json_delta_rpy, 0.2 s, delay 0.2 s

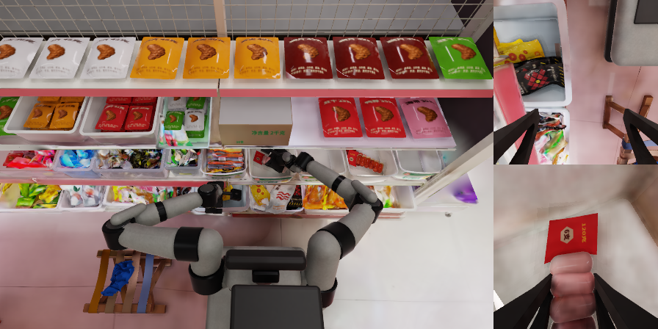R 519 -41 461, 34 53 -78, 90 -42 10, 39. L 309 186 474, 1 0 -100, -100 0 -1, 89. Camera -106 33 1592, 47 2 -88, 2 -100 -1

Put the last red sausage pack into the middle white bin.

{"right": {"position": {"x": 0.0, "y": 0.3, "z": 2.1}, "rotation": {"roll": -2.9, "pitch": -1.5, "yaw": 0.4}, "grip": 0.00}}
